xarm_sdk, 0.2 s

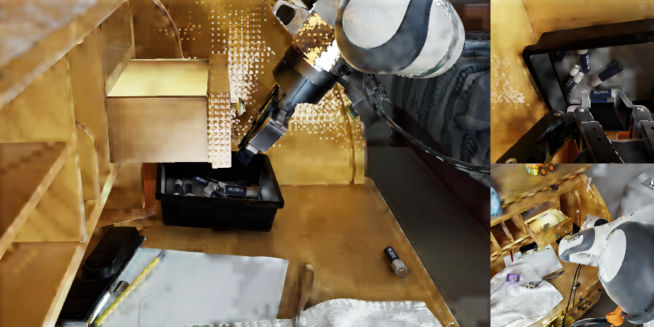R 663 -237 97, 57 0 -82, -18 98 -13, 25. Camera 440 544 396, 26 -89 -37, -96 -28 0
arm.set_servo_cartesian([663.1, -237.4, 97.1, -171.3, 34.1, -164.8])
arm.set_gripper_position(261)

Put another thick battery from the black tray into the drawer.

arm.set_servo_cartesian([667.4, -243.6, 79.3, -169.5, 34.3, -164.4])
arm.set_gripper_position(266)
